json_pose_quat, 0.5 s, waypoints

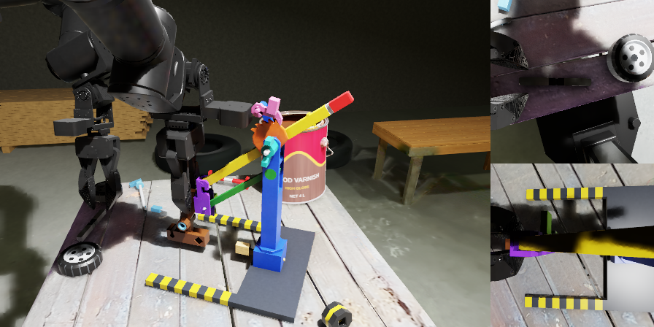R 422 26 101, 3 1 -100, -46 -89 -2, 12. L 220 189 27, -7 -25 -97, -96 27 0, 31. Camera 424 -588 467, 16 90 -41, 99 -17 0
{"right": {"position": [0.422, 0.026, 0.101], "rotation": [0.010, -0.971, 0.237, -0.011], "gripper": 0.012}, "left": {"position": [0.220, 0.189, 0.027], "rotation": [0.103, 0.599, -0.790, 0.080], "gripper": 0.031}}

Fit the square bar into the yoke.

{"right": {"rotation": [0.010, -0.972, 0.236, -0.010], "gripper": 0.000}, "left": {"position": [0.218, 0.186, 0.015], "rotation": [0.103, 0.600, -0.789, 0.080], "gripper": 0.030}}
